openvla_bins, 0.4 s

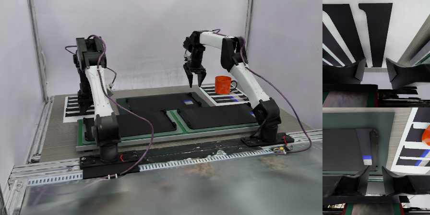R 174 -119 1546, -8 82 57, 97 -6 23, 42. L -365 8 1416, 6 92 39, 24 37 -90, 64. Camera 565, 0 -93 -38

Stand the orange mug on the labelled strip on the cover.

158 114 147 140 128 130 121 128 128 128 128 128 128 186
